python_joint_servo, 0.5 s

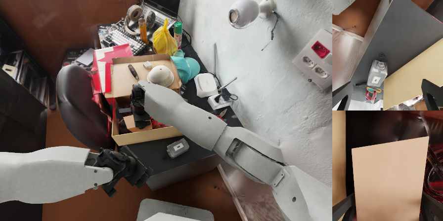R joints -46 1 73 67 31 -36 78, 484 258 90, -9 16 -98, 90 44 -1, 79. L joints 28 77 -74 -144 -84 -39 52, 262 190 183, 26 -16 -95, 52 85 0, 86. Torso joints -241. Base. Head 10 59. Camera 150 70 790, 50 9 -86, 17 -98 0
right.servo_j([-0.802, 0.025, 1.283, 1.173, 0.544, -0.630, 1.363])
right.gripper.move(0.079)
left.servo_j([0.481, 1.349, -1.295, -2.511, -1.472, -0.679, 0.906])
left.gripper.move(0.086)
torso.move(-0.241)
base.move(0.000, 0.000, 0.000)
head.move(0.177, 1.032)

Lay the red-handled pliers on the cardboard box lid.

right.servo_j([-0.815, -0.011, 1.256, 1.284, 0.541, -0.668, 1.383])
right.gripper.move(0.080)
left.gripper.move(0.087)
